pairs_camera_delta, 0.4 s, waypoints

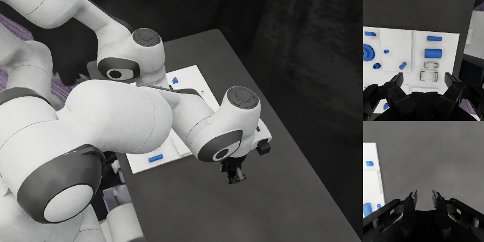R 129 145 1078, 0 59 81, 36 75 -55, 32. L -88 -23 1255, 0 58 81, -91 35 -24, 85. Camera 1140, 0 -59 -80

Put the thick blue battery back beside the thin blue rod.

R: position x=+0 y=+0 z=+0 grip=-1 | L: position x=+1 y=-101 z=-24 rotation rx=-0.9 ry=+0.9 rz=+1.4 grip=-1
